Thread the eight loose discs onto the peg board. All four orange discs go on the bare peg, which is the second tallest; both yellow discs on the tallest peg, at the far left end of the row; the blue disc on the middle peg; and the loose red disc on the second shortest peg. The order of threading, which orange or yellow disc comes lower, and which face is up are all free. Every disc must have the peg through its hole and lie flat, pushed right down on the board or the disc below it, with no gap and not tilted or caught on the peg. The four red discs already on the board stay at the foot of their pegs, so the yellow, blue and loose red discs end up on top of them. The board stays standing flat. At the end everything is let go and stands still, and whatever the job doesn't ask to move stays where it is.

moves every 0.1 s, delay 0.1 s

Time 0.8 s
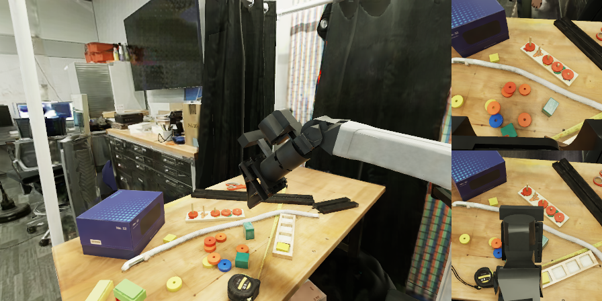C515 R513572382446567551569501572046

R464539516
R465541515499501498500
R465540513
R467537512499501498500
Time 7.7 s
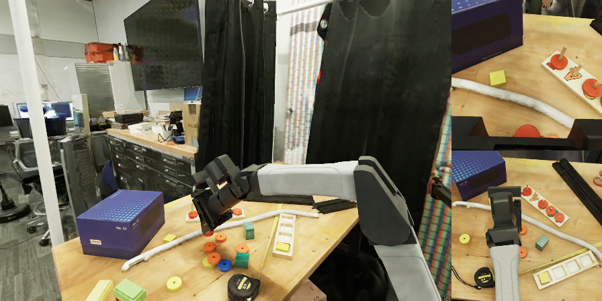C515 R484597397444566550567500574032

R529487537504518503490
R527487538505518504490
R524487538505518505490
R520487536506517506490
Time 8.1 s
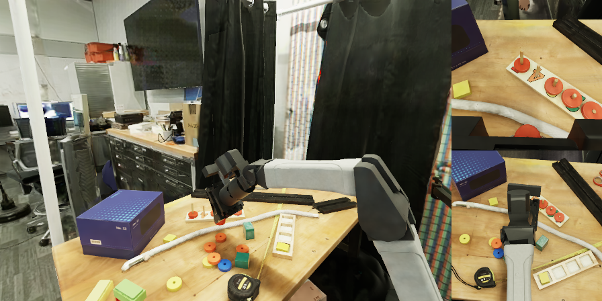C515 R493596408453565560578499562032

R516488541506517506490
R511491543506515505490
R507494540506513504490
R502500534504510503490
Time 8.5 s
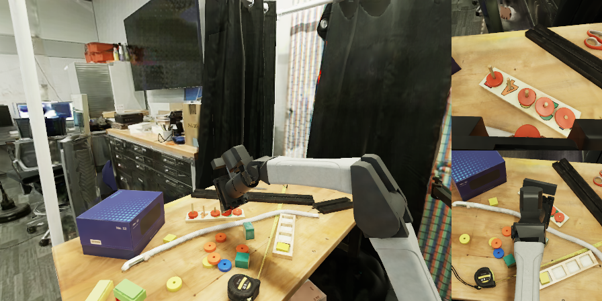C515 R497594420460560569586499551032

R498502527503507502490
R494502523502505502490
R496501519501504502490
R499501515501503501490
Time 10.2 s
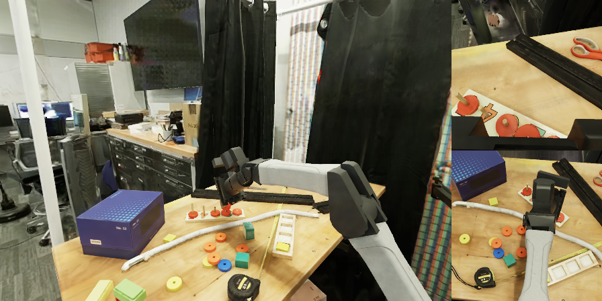C515 R497598432464559572589499545032

R498499501
R498498500
R498499500
R499499500
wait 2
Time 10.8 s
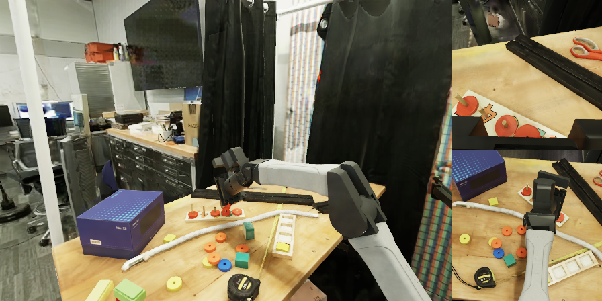C515 R496598432463558573589500545032

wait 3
R501500500
R503500501
R503500501
R503500501
R503500502
R503500501
R503500501
R503500501
R502500501
hold
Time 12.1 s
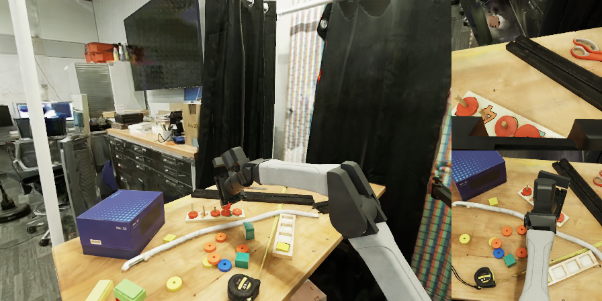C515 R497597432463558572589500545032

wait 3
R501501499
R501501498500500499490
R501502498
R502502498500499498490
R502505498
R501508498499499498490
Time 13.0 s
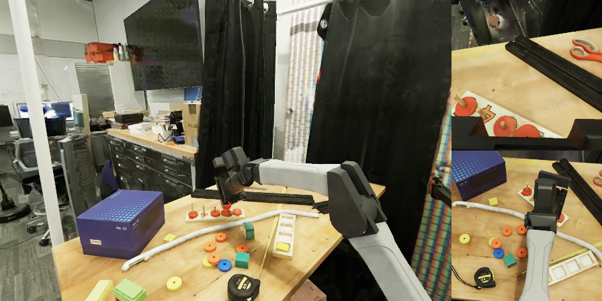C515 R497598433463558572589499546032

R501511498498500498490
R500511499498500498490
R500511498
R500511498
R500511499
R500511499
R500511499
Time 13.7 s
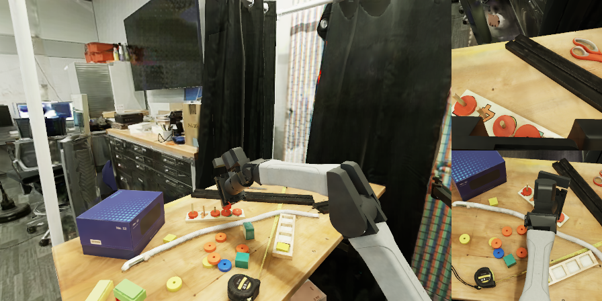C515 R497598432463559572589498546032

R500511500
R499508500
R499505500
R499504500
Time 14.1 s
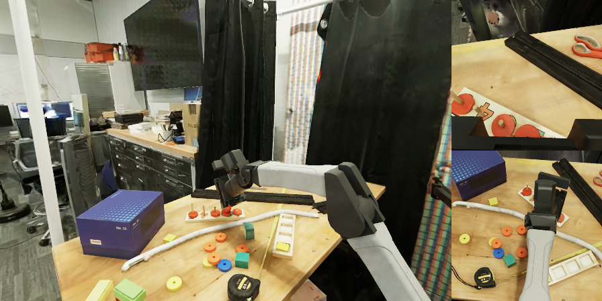C515 R497600433464559572589498546032

R499504500
R499504500
R499504500
R499504500
R500504500
hold
R501496499
R500497499
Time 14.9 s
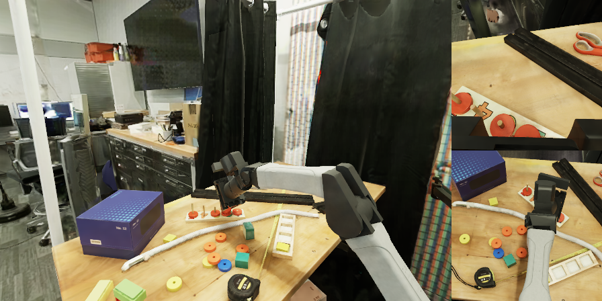C515 R497602433464561571589498546032

R501497499
R501497500
R501497500
R500497499
R500497500
R500497500
R501497500500500500516
R500497500500500500516
R500497501501500500513
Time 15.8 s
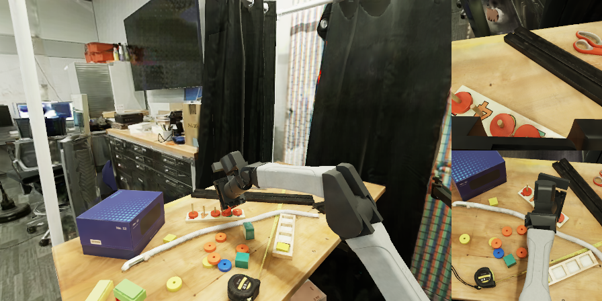C515 R497602432465561571589498546050

R499497501
hold
hold
hold
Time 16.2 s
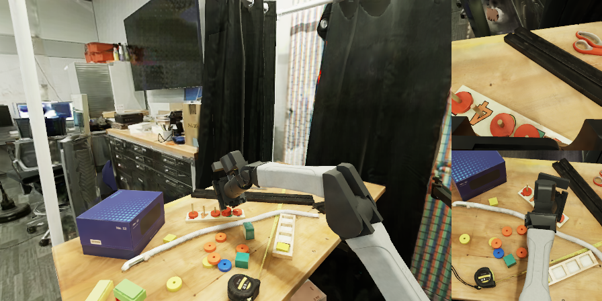C515 R497602433465561571589497546046

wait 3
R500490501502501503500
R500481501503501505500
R506475488503501505500
R512470475502501504500
R513471474501501504500
R507472469502498504500
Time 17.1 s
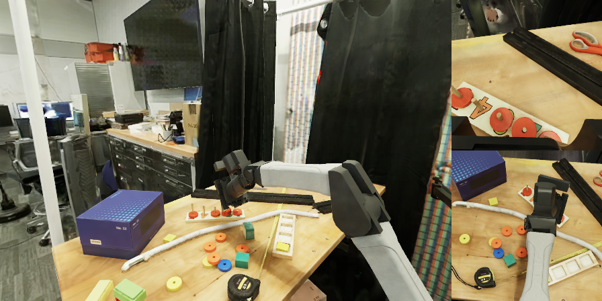C515 R500598429465560572589497546046

R500482461501494504500
R498494454499491502500
R493499451498488501500
R489497452499486502500
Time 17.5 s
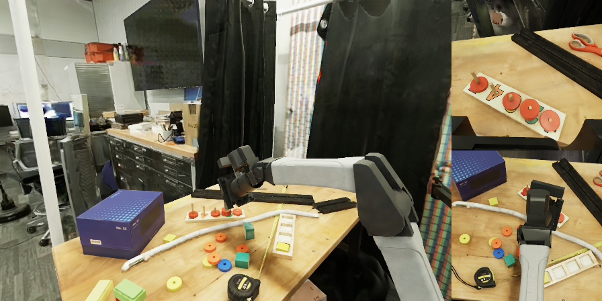C515 R501595417461560570586498550046

R488496451500484503500
R490495463500487503500
R489494463501487503500
R488495461501486503500
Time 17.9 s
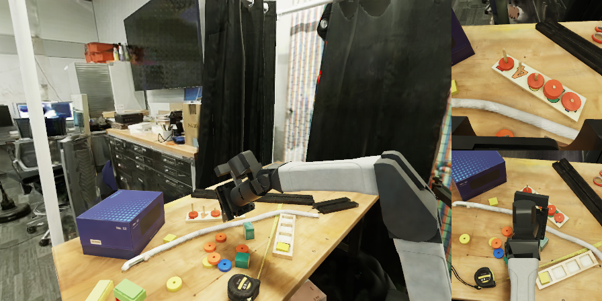C515 R498595406452560564580498560046

R489499452500484502500
R491498461499487502500
R490497461500488503500
R491499463500490503500
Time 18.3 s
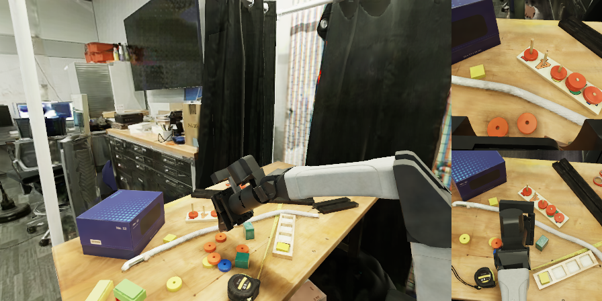C515 R495596394445560558572499570046

R494502461500490502500
R492501463500491502500
R495498474500494502500
R497498480500495503500
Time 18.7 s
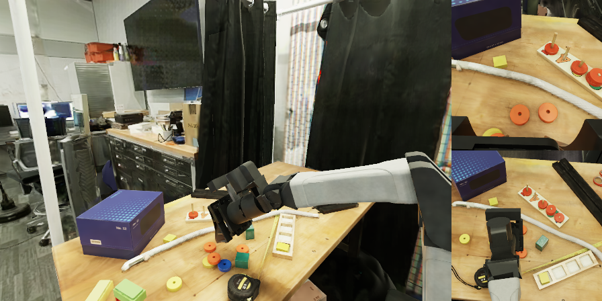C515 R493597384440560553566498575046

R498498482499496503500
R498500481499496502500
R497500481499497502500
R498500482499497502500
